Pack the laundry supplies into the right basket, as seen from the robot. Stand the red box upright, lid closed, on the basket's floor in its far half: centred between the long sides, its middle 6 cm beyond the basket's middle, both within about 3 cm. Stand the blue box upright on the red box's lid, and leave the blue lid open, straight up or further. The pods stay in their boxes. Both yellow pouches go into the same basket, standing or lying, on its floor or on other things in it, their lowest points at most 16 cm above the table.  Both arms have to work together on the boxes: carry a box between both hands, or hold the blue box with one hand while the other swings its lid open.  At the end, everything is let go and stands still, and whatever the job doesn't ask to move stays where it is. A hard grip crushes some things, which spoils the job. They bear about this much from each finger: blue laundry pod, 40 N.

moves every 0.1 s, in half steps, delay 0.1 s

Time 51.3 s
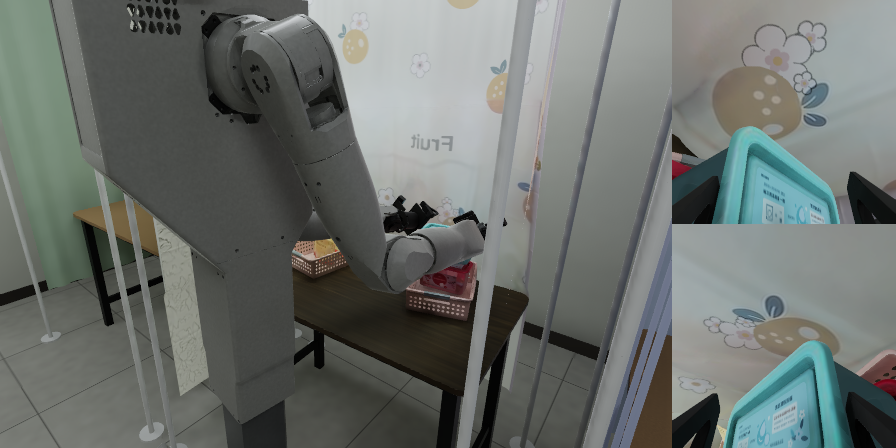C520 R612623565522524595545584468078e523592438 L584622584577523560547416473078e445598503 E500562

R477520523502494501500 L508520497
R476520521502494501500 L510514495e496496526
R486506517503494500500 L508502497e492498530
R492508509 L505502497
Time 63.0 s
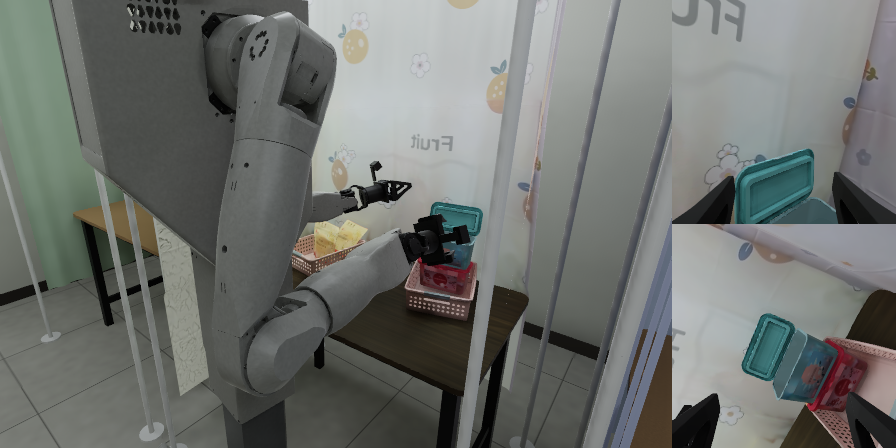C520 R575601497569514571522589461078e468596374 L561588582595483526524488404059e414602514 E500562

L479530508553526533500e485490532
L473544513551524536500e485490532
L465556522547522541500e485490535
L455566530544522547500e484488534
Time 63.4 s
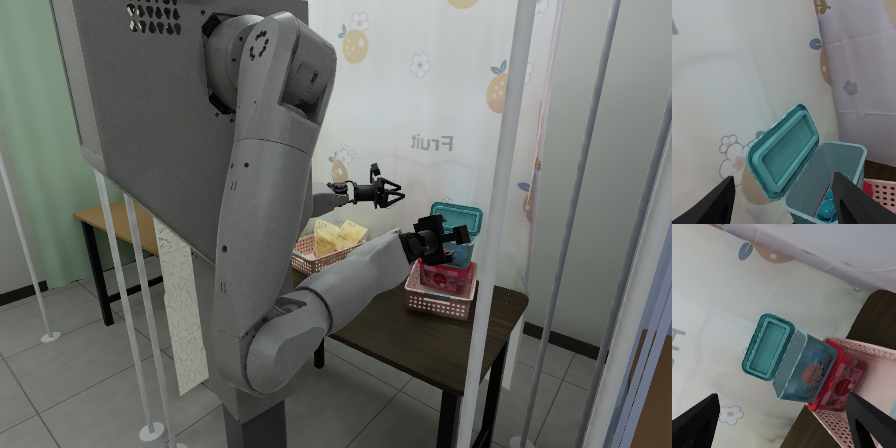C520 R575601497569514571522589461078e468596374 L556596582600502503502530405059e412600520 E500562

L445570542542520550500e487488534
L434570554539516550500e487488534
L425570562536514553500e487488534
L414568568532512555500e486488531
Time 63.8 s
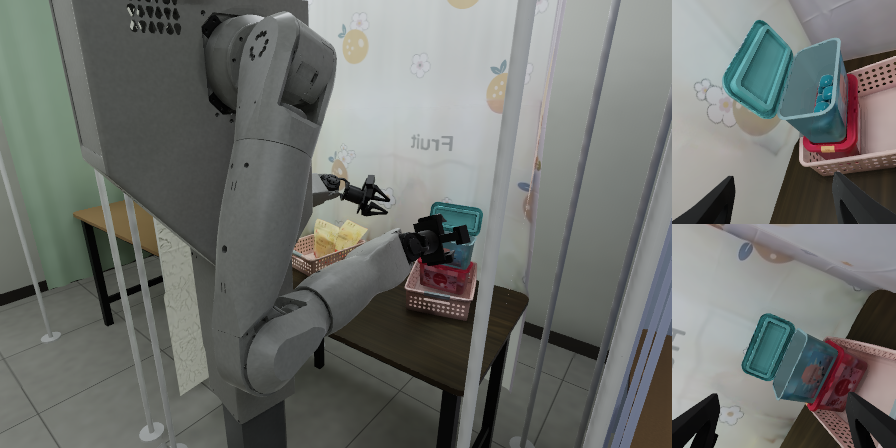C520 R575601497569514571522589461078e468596374 L544612590592539495473553419059e409599526 E500562

L407560576528508553500e488488529
L402550579525504551500e486488528
L399540576523500549500e488488526
L396532574519498548500e487488524
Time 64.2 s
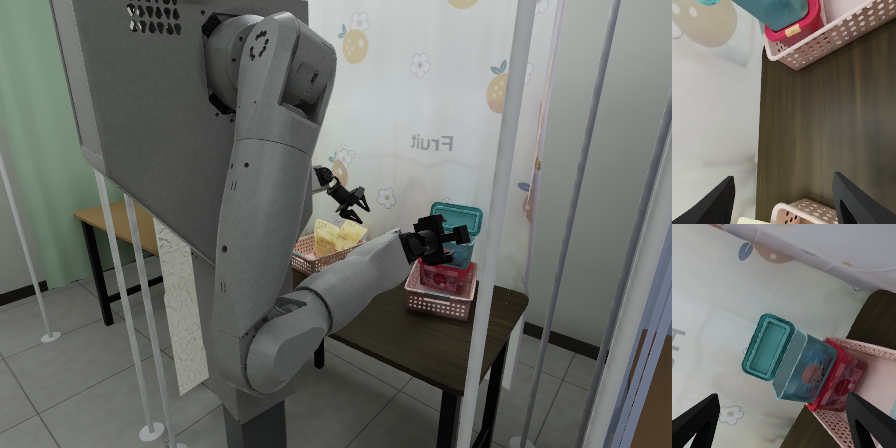C520 R575601497569514571522589461078e468596374 L525626605569572501447552433059e407597531 E500562

L398522571516496546500e489488522
L405512566515494540500e492488522
L412504561514494536500e491490519
L421500551509494532500e493490518
